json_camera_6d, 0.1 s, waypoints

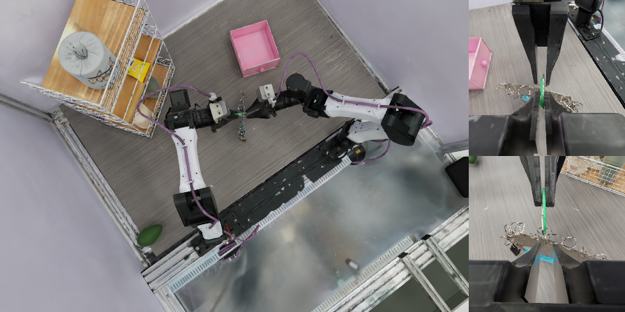R 52 -148 1046, -94 26 21, -24 -96 12, 19. L 1 -136 999, 94 -23 27, 27 95 -13, 3. Camera 1181, 0 -11 -99
{"right": {"position": [0.052, -0.148, 1.046], "rotation": [-0.232, -0.065, -0.970, -0.241, -0.963, 0.123], "gripper": 0.019}, "left": {"position": [0.001, -0.136, 0.999], "rotation": [0.228, -0.198, -0.953, 0.270, 0.953, -0.134], "gripper": 0.003}}

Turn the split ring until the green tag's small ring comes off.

{"right": {"position": [0.049, -0.144, 1.041], "rotation": [-0.199, -0.073, -0.977, -0.264, -0.956, 0.125], "gripper": 0.000}, "left": {"position": [0.001, -0.137, 0.998], "rotation": [0.231, -0.201, -0.952, 0.273, 0.953, -0.134], "gripper": 0.000}}
